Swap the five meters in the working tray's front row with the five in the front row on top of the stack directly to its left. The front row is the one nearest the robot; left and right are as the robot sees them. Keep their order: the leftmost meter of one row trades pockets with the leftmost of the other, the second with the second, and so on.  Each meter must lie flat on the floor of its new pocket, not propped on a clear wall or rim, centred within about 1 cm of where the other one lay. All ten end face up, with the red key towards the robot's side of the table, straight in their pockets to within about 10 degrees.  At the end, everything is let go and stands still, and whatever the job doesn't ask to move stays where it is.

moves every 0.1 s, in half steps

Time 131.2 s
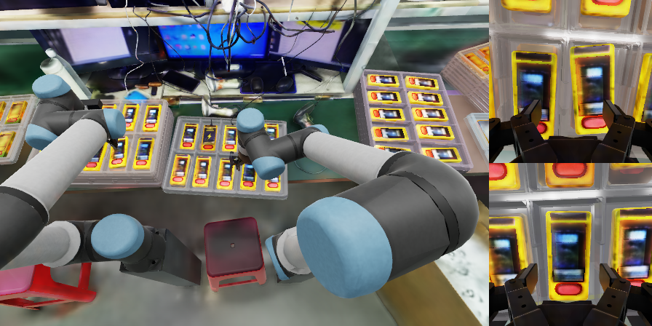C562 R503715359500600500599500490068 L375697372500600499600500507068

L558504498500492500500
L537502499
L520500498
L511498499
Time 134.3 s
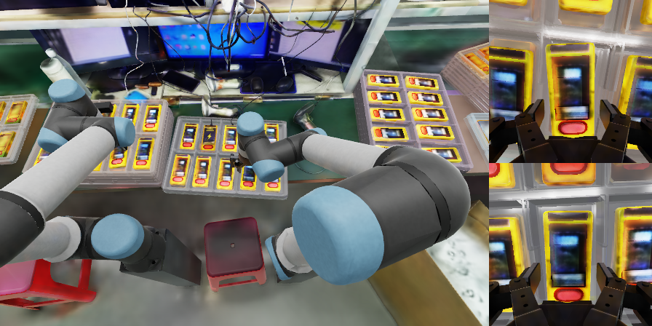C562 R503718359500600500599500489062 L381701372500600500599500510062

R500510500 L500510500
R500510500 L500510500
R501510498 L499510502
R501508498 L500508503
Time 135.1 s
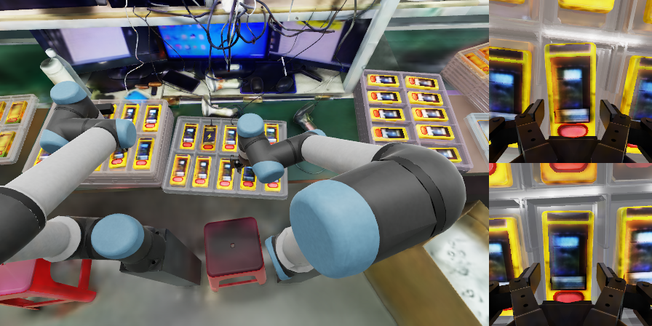C562 R503720359500600500599500489062 L381703372500600500599500510062

R500510500 L500510500
R501510498 L500510500
R501510498 L500510500
R501508498 L500508500
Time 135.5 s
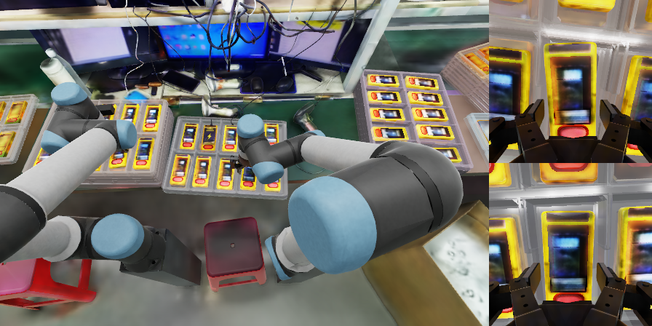C562 R503721359500600500599500489062 L381703372500600500599500510062

R501508498 L499508502
R500508500 L500508503
R500508500 L500510503
R500508500 L500510500
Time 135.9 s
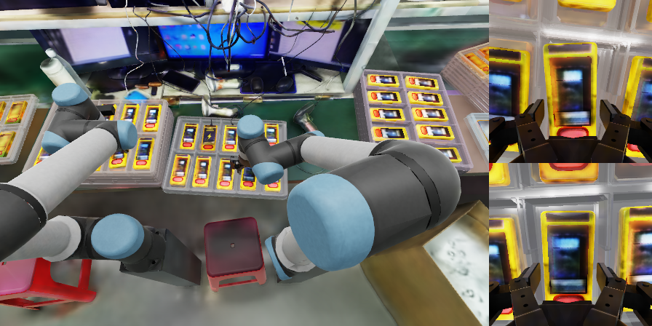C562 R503722359500600500599500489062 L381704372500600500599500510062

R501508498 L500508500
R501506498 L500508500
R501506498 L500508500
R501506498 L500508500
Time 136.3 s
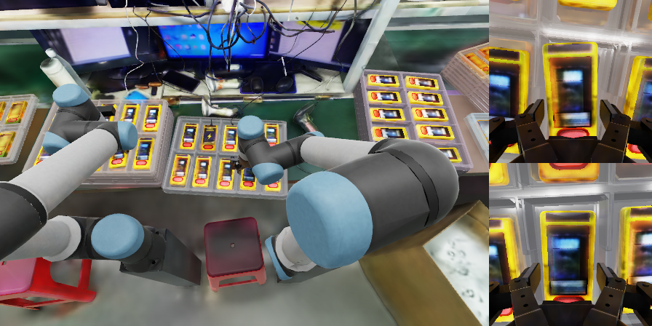C562 R503722359500600500599500489062 L381705372500600500599500510062

R500506500 L500508500
R500506500 L500506500
R500500500 L500500500
R500500500
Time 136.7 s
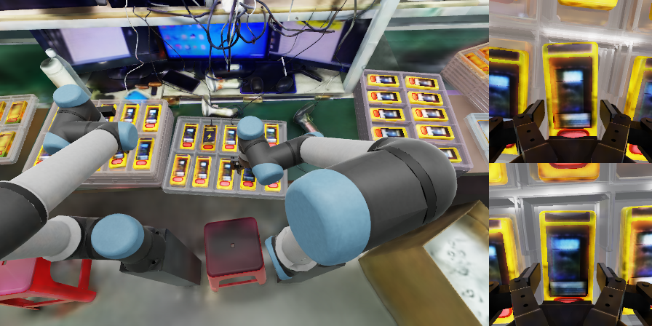C562 R503723358500600500599500489062 L381705372500600500599500510062

L500498500
L499496502
L499496502
L499496502
L499496502
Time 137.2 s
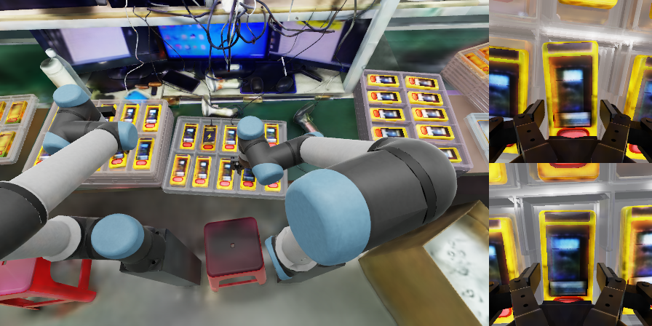C562 R503723358501600500599499489062 L381705372500600499599500510062

L499498502
L497498503
R499500502
hold
R499502502
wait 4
L500500500
L503500500
R501502498 L503502500
R501504498 L503504500
R501504498 L503504500
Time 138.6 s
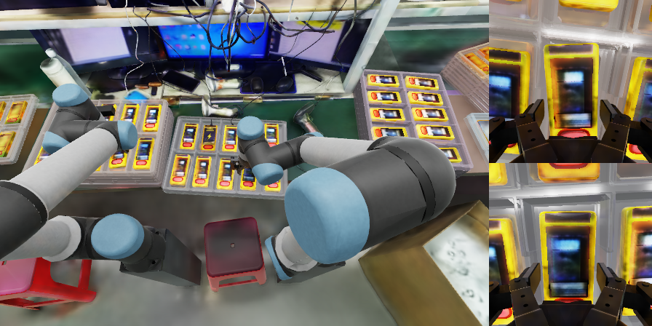C562 R503723359500600500599500489062 L381705372500600500599500511062

R501506498 L501506498
R501506498 L503508497
R501504498 L503508497
R501504498500498500494 L503510497500500500494
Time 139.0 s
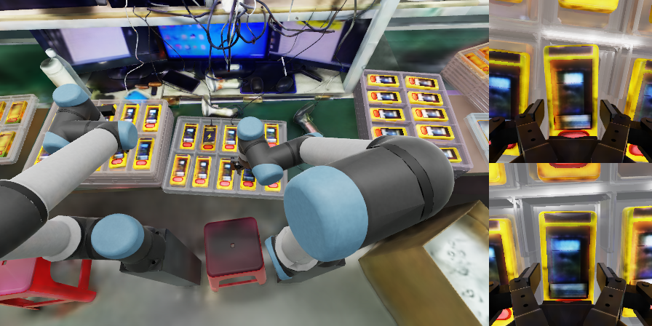C562 R503724359500600500599500489062 L381705373500600500599500511062

R501504498500498500494 L503510497500500500494
R501506498500498500488 L501508496500500500488
R500504500500498500488 L502508494500500500488
R501504498500500500493 L502506494498502499492
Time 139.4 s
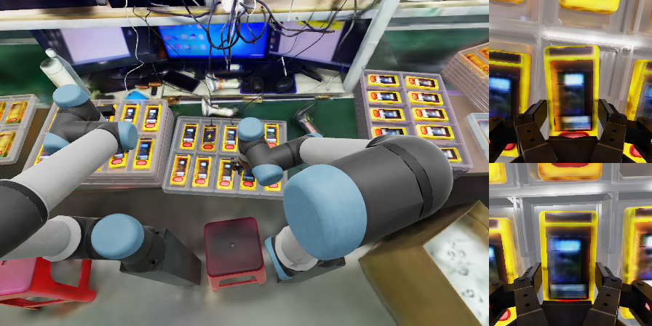C562 R503724359500600500599500490056 L381705373500600501599500511057

R501502498500500500494 L504496483497502500493
R502490494500500500495 L504498483497502500493
R502490494 L504496483497500500493
R500500500 L500500500500500500490
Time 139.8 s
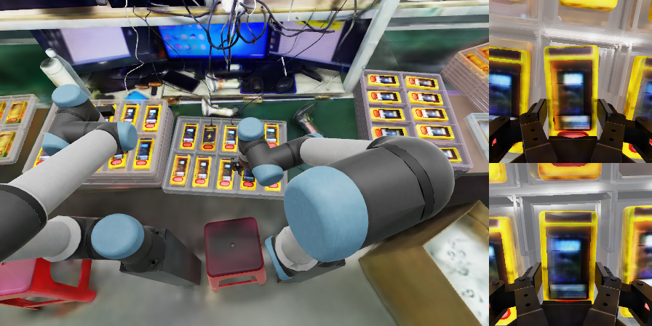C562 R503724358500600500599500490055 L381705372500600500599500511055

R500500500 L500500500
hold
hold
hold
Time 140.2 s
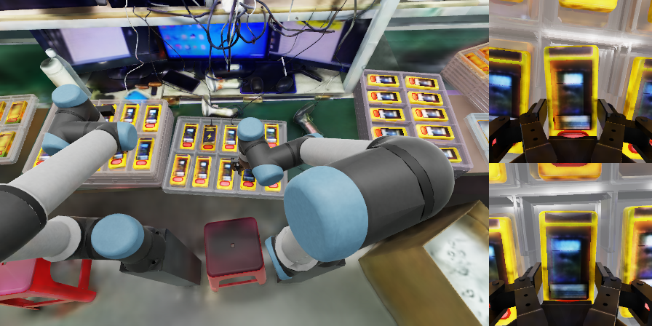C562 R503724358500600500599500490055 L381704372500600501599500511055

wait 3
R500496500500500500489 L500498497
R500492500 L500494497
R500474500 L500480497
R500458500 L501466498
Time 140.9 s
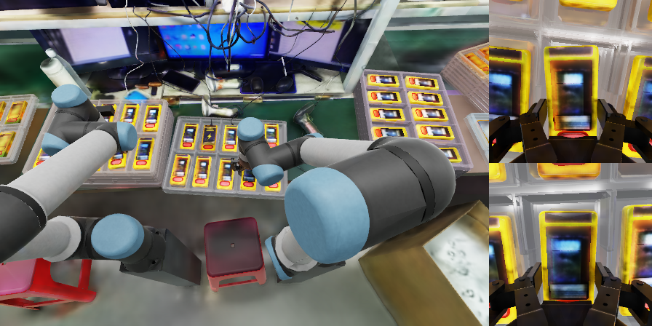C562 R503723358500600500599500490055 L381704372500600501599500511055

R499440502 L500452500
R499426502 L500440503
R499430504 L500442503
R499436504 L500446503
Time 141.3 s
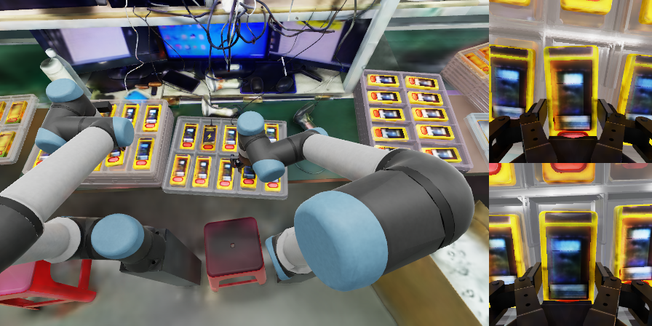C562 R503716358500600500599500490055 L381698372500600500599500511055

R508448506 L513458503
R518458507 L526466500
R550460515 L568474496500502500490
R580460522502498501490 L604480492
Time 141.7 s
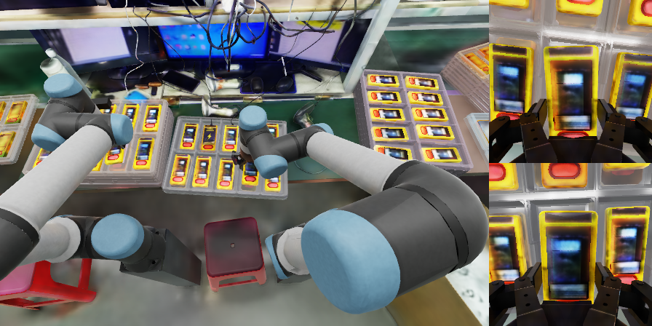C562 R506711358500600500599500490055 L384694371500600500599500511055

R620456530 L651484486500504500490
R651452536 L683490479500506500490
R673450541500496500490 L706492475500508500490
R686448541 L717494471500510500490
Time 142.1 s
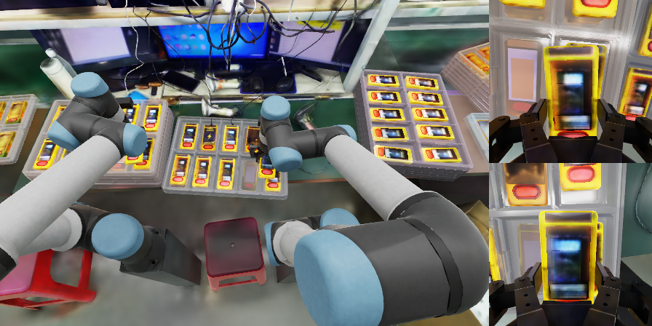C562 R522706363500600500600500491055 L404693370500600501600500509055

R693448541 L724500469499510502490
R696446541500496500490 L727506468499510502490
R684450537 L726520467499512502490
R670452535 L726530467500512500490
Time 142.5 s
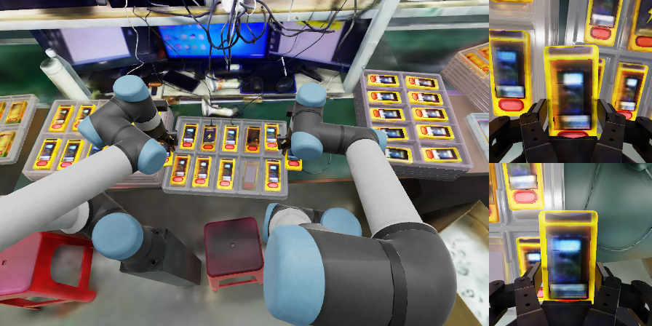C562 R545700368500600500600500492055 L431693367500600500600500504055

R635460527 L726542467500512500490
R603468522 L726550467500512500490
R568478514 L726554467500512500490
R541484510 L727554468500510500490
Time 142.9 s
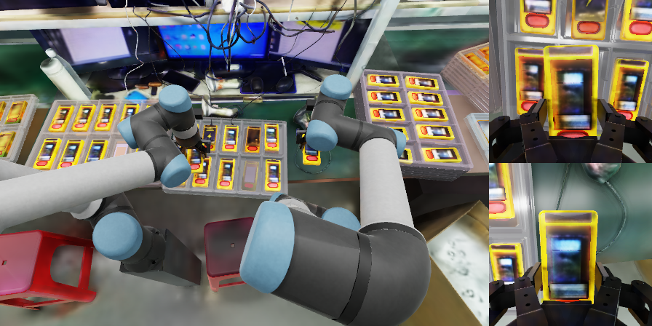C562 R559696371500600500600500493055 L458699363500600500600500500055

R521490506 L729554470500510500490
R512492504 L729554470500510500490
R505494504 L715552471500508500490
R503494503 L702550474500508500490
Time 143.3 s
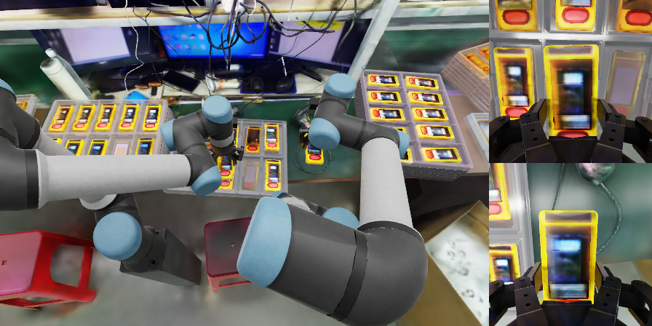C562 R560696371500600500600500493055 L484706360499600500600501496055

R503494503 L663540478501506498490
R502496501 L628530483
L584518489
L552510493
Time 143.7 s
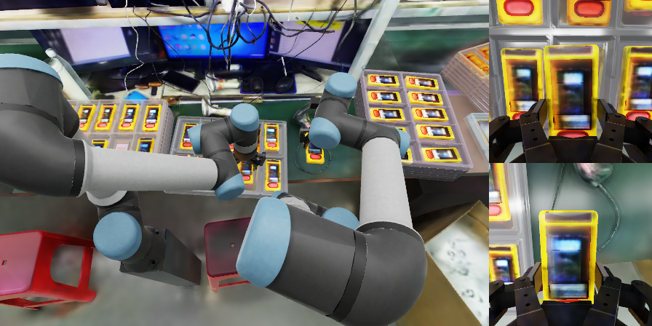C562 R561695371500600500600500493055 L500710358500600500600500494055

L529504496
L518502497
L511500499
L506498499
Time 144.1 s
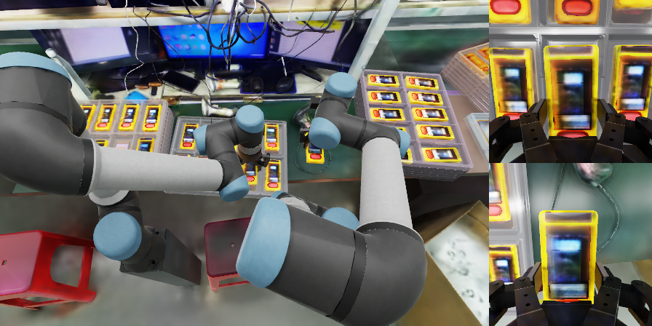C562 R561695371500600500600500493055 L503710358500600501600500494055

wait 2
L494498501
L494500501
L494500501
L494500501
L496500499
L496500499
hold
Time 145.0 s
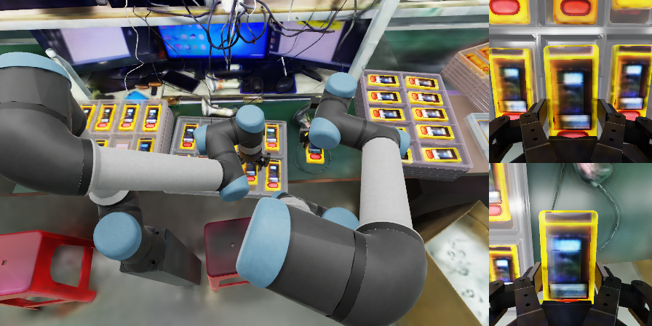C562 R561695371500600500600500493055 L503710357500600501600500493055

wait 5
L500512503
L500524503
L500540503499502502490
L500554503
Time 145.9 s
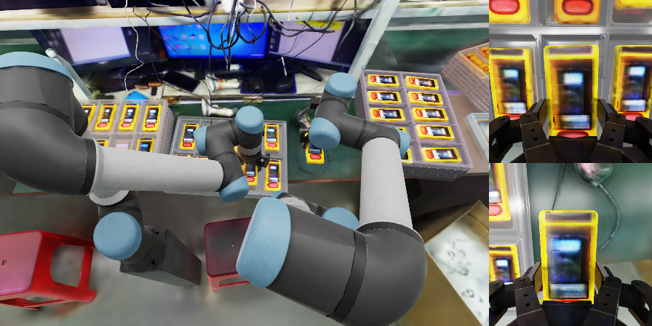C562 R561695371500600500600500493055 L503712358500600501600500493055

L500560503
L500562500
L500552500
L500542500
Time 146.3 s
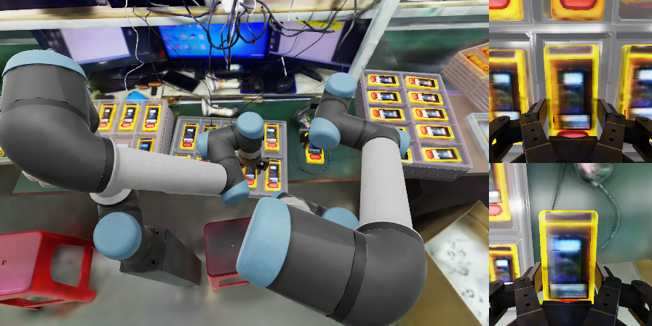C562 R561695371500600500600500493055 L503719358500600500600500493055

L500530500
L500520500
L500512500
L500508500
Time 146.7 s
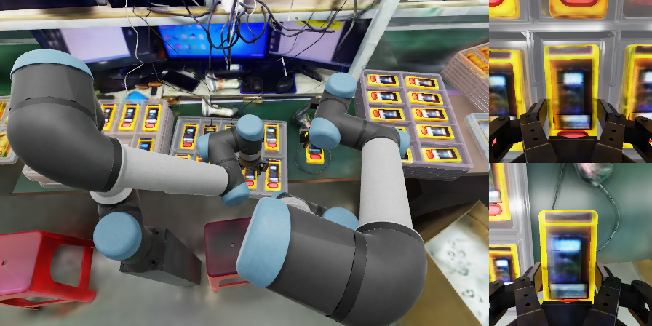C562 R561695371500600500600500493055 L503721358500600500600500493055

L501506498500500500514
L501502498500500500513
L501488498500500500513
L501474498500500500513
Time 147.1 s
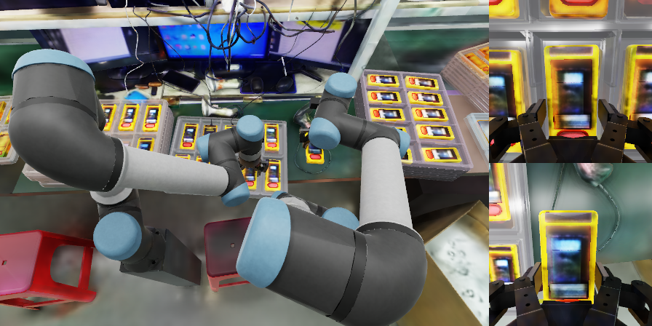C562 R561695371500600500600500493055 L503722358499600500600501493063

L501466498500500500510
L503460500
L494456501
L486454501
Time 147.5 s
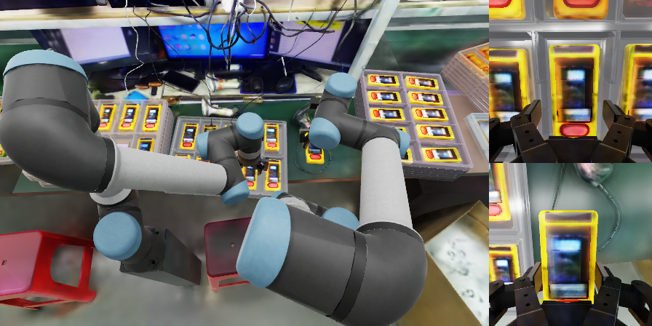C562 R561695371500600500600500493055 L502718358499600500600501493068

L449448505
L414444507
R486500501 L367440511
R473500501500498500490 L332440513
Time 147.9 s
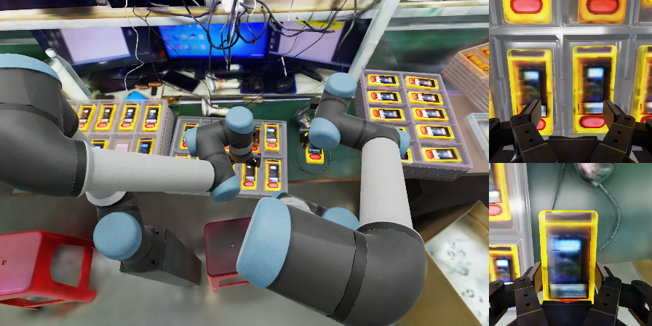C562 R560695371500600500600500493055 L493712359499600500600501493068

R432498501 L305438514
R398496502 L291438513500498500500
R354494502 L284438512
R320492503 L281440512
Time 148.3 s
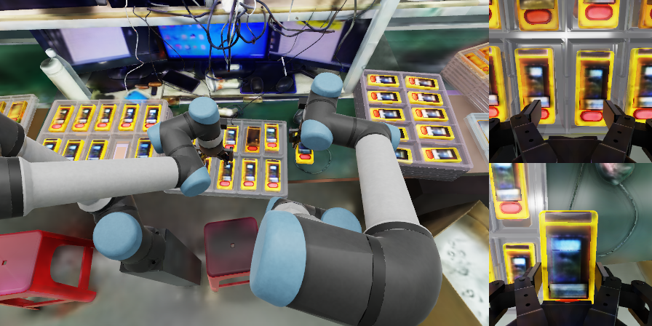C562 R549695371500600500600500493055 L469705361499600500600501493068

R297492502 L278440513500496500500
R283492504500498500490 L278442513
R276492503 L277442511
R271492502500496500490 L277444511
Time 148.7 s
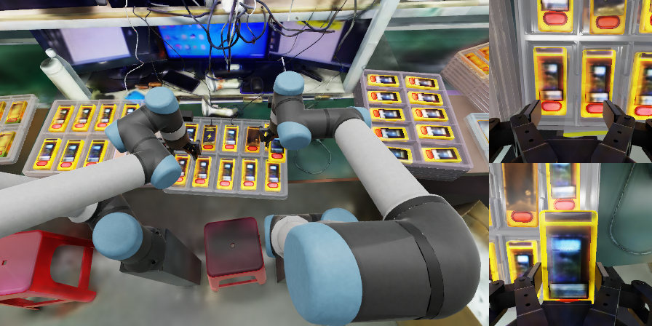C562 R524695372500600499600500494055 L442698363499600500600501495068

R270492501 L275446510501498498500
R268492499 L275450510
R268492499503496500490 L275450510501496498500
R267492501 L277448511
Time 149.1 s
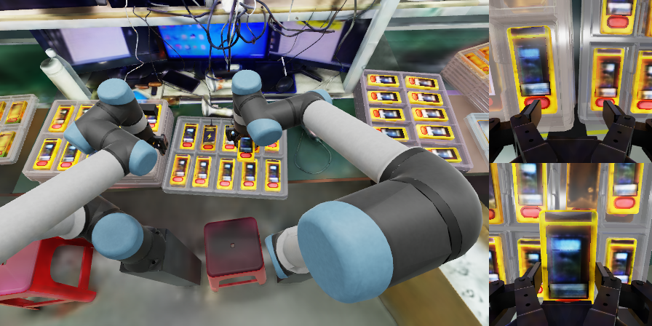C562 R497694372500600499600500495055 L415693365499600500600500495068

R267494501 L277448511
R267494501500496500490 L277446511
R267494501 L275448513500496500500
R268494499 L275448513
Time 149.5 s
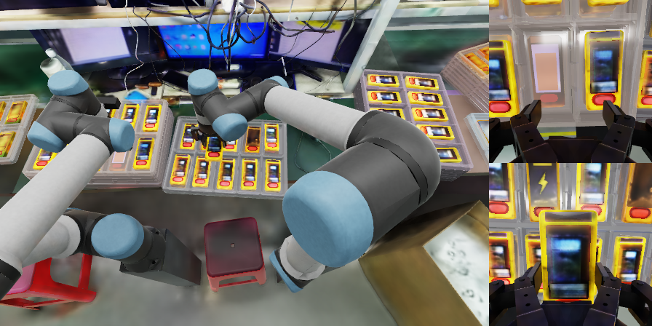C562 R469693372500600500600500497055 L388687366500600500600500497068

R268494499 L275448513
R268494499500496500490 L274448514
R268498499 L272448513
R268500499 L272448513502498501500
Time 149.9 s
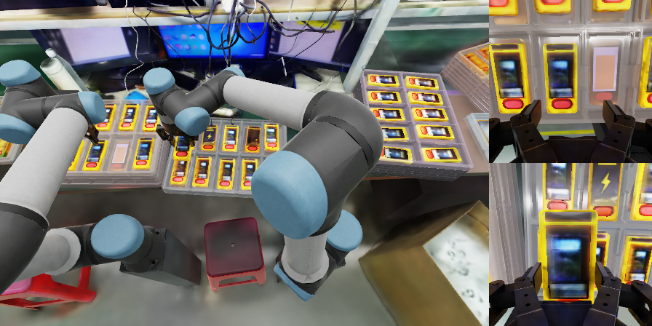C562 R441692373500600500600500498055 L362682368500600499600500498068

R268504499 L272448513
R268506499 L272448513
R268508499500498500490 L270448513
R269508498 L270450513500498500500
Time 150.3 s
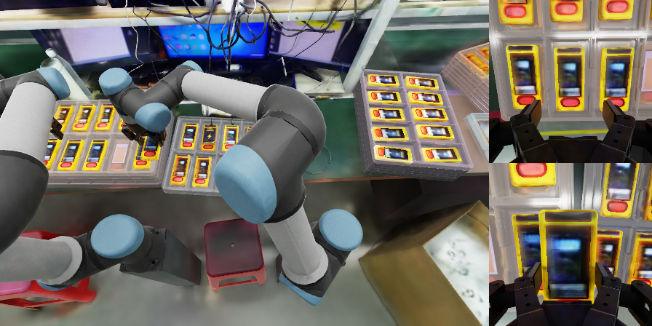C562 R414693373500600500600500499055 L335676370500600500600500498068

R284510499 L284452512
R299510499 L299456512
R339508498 L340464509
R376506497 L377470505
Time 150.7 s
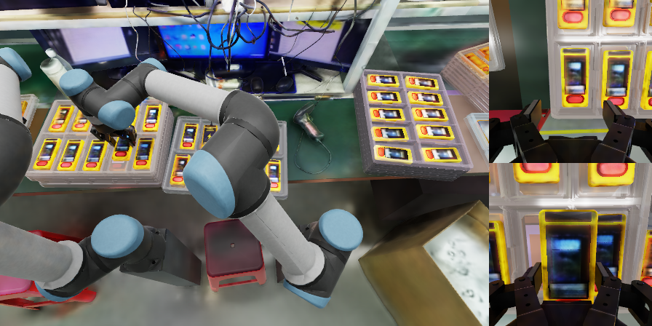C562 R390694373500600500600500499055 L311671372500600499600500499068

R420504497 L419478504
R453504498 L452484502
R476502498 L473488501
R487502500 L486492501
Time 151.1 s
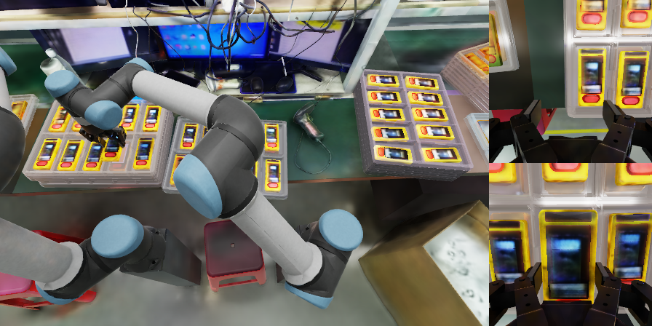C562 R382694373500600500600500499055 L303670372500600499600500499068

R493502499 L493492499
R496502499 L497494500
L500496500
hold
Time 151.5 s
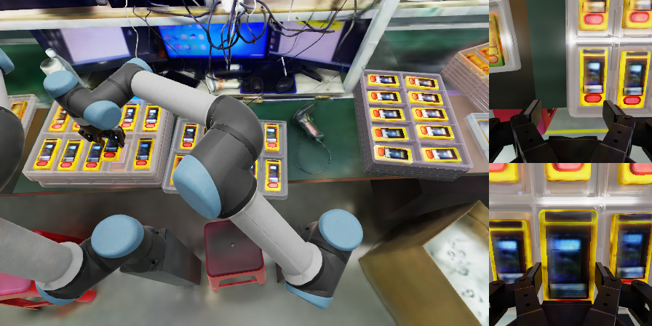C562 R381694373500600500600500499055 L303669372500600500600500499068

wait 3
R502510501502498501490
R502520501
R502536501
R500546500
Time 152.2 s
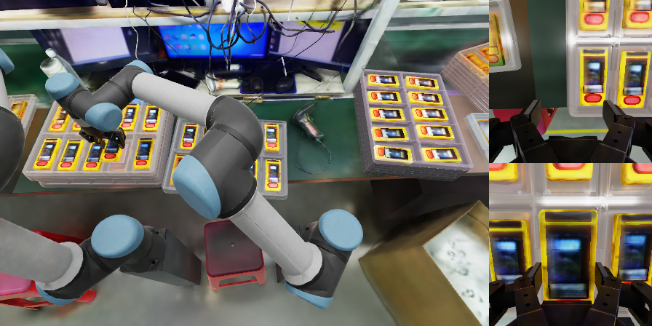C562 R381696373500600500600500500055 L303669372500600500600500499068

R500552500
R500556500
R502550501
R502540501
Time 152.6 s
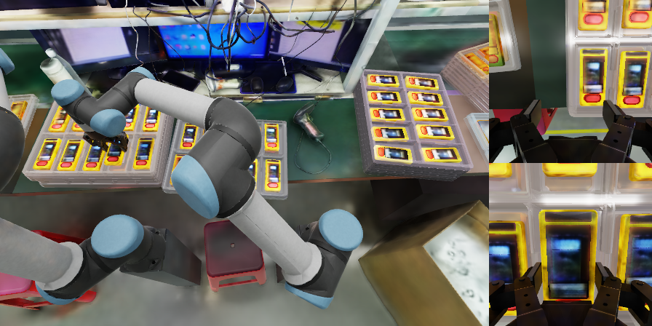C562 R381702373499600500600501500055 L303669372500600500600500499068

R503528500
R503520500
R503512500
R503510500
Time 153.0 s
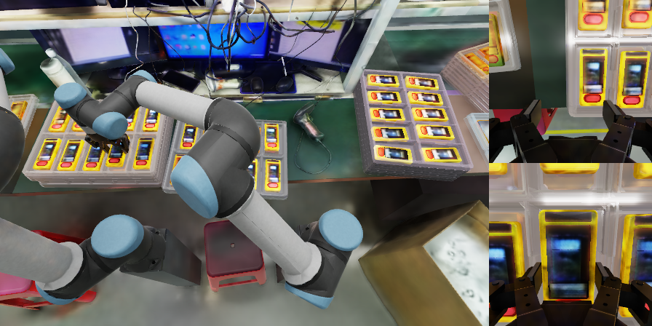C562 R381704373499600500600501500055 L303669372500600500600500499068

R503506500498498499514
R503504500498498499513
R503488500498498499513
R502470501500500500513
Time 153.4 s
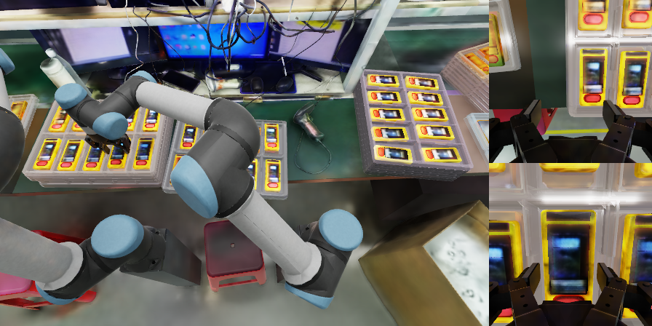C562 R381705373500600500600500501066 L303669372500600500600500499068

R500460503500500500505
R500452503
R506446502
R513440500
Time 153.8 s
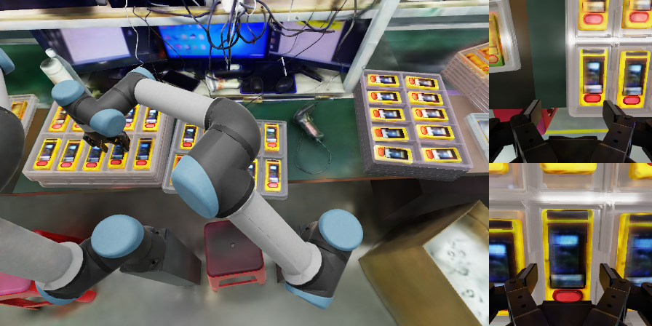C562 R382702372501600499600499501068 L303669372500600500600500499068

R543422494
R573406487
R613386479502502501517
R642374471502502501517
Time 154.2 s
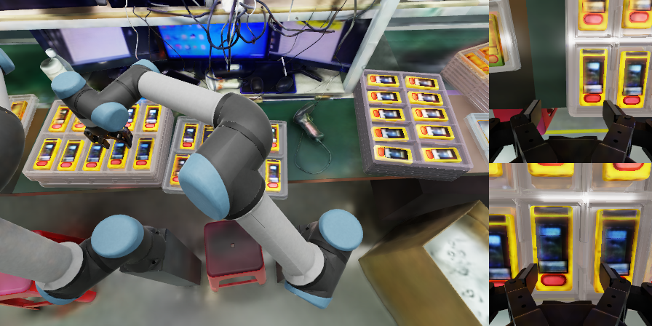C562 R389692371501600499600499501068 L303669372500600500600500499068

R664364466502504501517
R677360464502504501516
R684358461
R687356461
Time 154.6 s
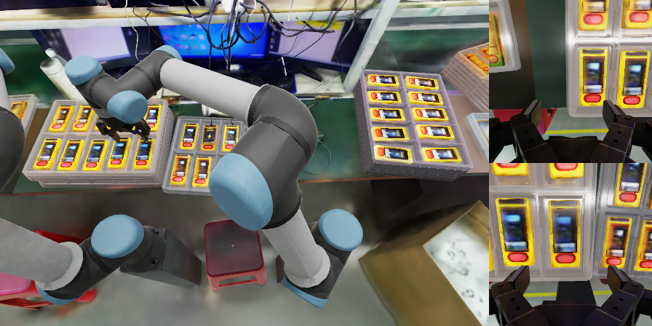C562 R409676367500600500600500500085 L303669372500600500600500499068

R677364461
R666374465
R632398471
R604420477
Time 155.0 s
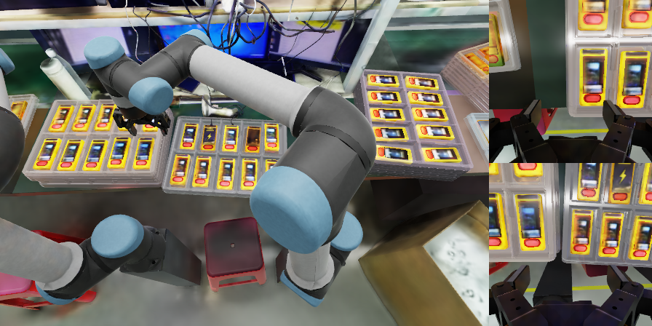C562 R429662363500600500600500499084 L303669372500600500600500499068

R569446484
R543466491
R524478496
R514486499
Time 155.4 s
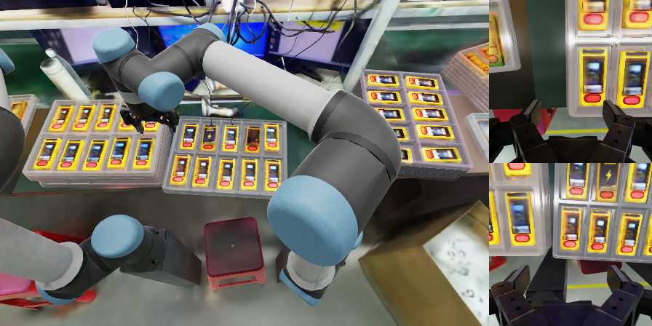C562 R435657361500600500600500499084 L303669372500600500600500499068

R506490499
R502494501
R497498500
hold
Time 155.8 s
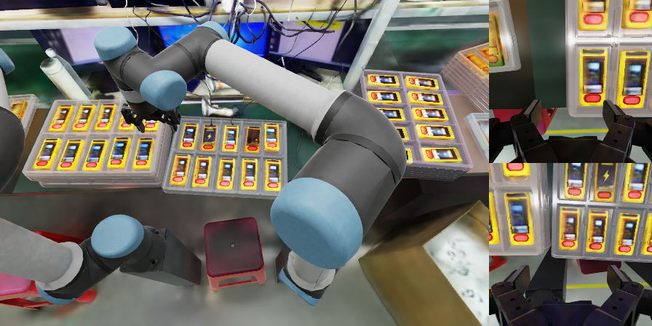C562 R436656361500600500600500499084 L303669372500600500600500499068

R496502502
R496502502
R496502502
R497502500
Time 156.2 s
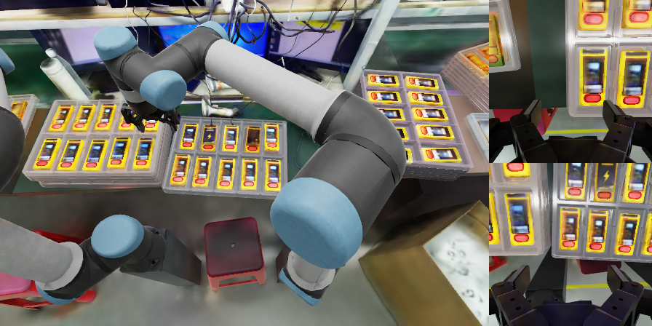C562 R436656361500600500600500499084 L303669372500600500600500499068

R497502500
hold
hold
hold
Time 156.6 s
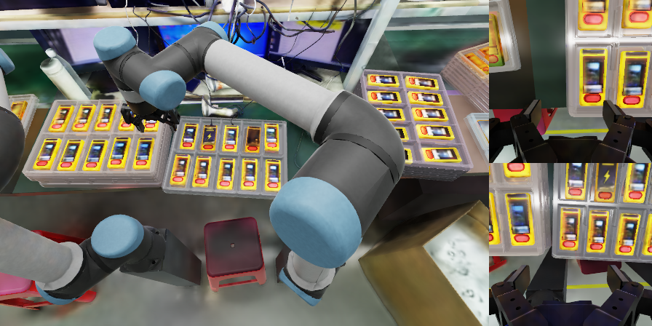C562 R436656361500600500600500499084 L303669372500600500600500499068

hold
hold
hold
hold
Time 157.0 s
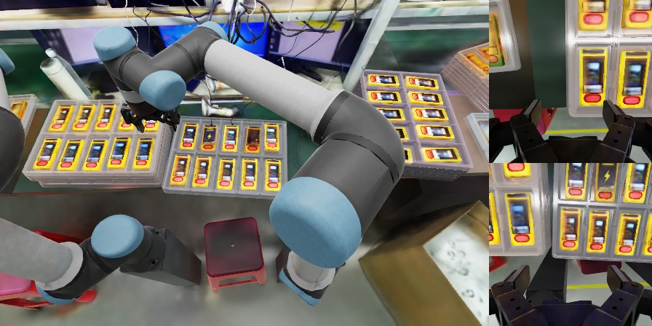C562 R436656361500600500600500499084 L303669372500600500600500499068

done
